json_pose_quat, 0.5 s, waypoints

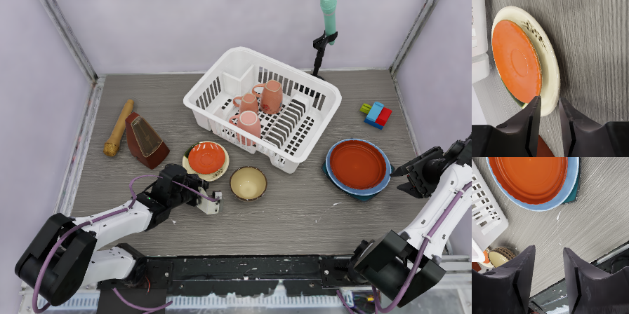R 184 -386 201, 46 3 -89, -78 -47 -42, 32. L 271 148 41, 57 -49 -66, -69 16 -71, 21. Camera -166 8 944, 50 2 -87, -1 -100 -2
{"right": {"position": [0.184, -0.386, 0.201], "rotation": [0.134, -0.837, 0.495, -0.193], "gripper": 0.032}, "left": {"position": [0.271, 0.148, 0.041], "rotation": [0.108, -0.513, 0.753, -0.398], "gripper": 0.021}}

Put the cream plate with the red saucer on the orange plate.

{"left": {"position": [0.281, 0.140, 0.026], "rotation": [0.108, -0.509, 0.758, -0.394], "gripper": 0.022}}
